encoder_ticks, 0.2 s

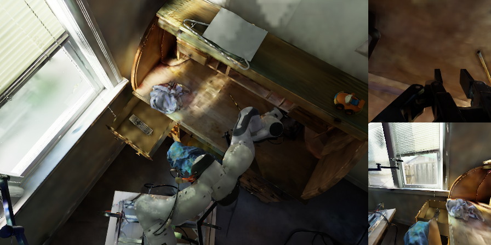R joints -53 50 16 -82 22 152 -66, 642 -504 266, 52 1 -86, -6 100 -2, 30. Camera 88 -115 1666, 32 3 -95, 10 -99 0
1440,2619,2225,1118,2295,3776,1294,30

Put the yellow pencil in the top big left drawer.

1460,2642,2231,1135,2329,3725,1176,30
